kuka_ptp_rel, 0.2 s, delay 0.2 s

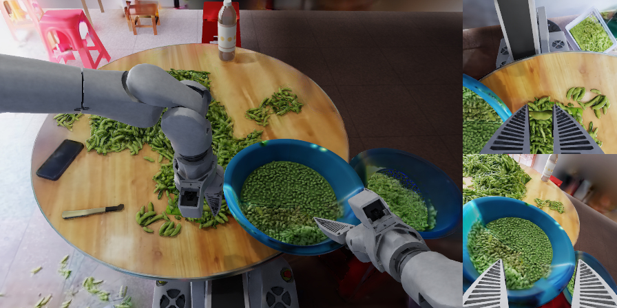R joints -139 -62 65 -168 114 -64 -56, 363 -259 231, 76 2 -65, 34 -86 37, 119. L joints -35 37 123 -117 -3 -23 -62, 397 58 167, 4 -4 -100, 11 99 -4, 40. Camera 37 20 825, 63 -4 -77, -3 -100 3

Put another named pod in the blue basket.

L: PTP_REL {A1 -0.58, A2 -4.50, A3 -0.65, A4 3.35, A5 -2.95, A6 2.37, A7 0.51}
L: GRIP(38.5)
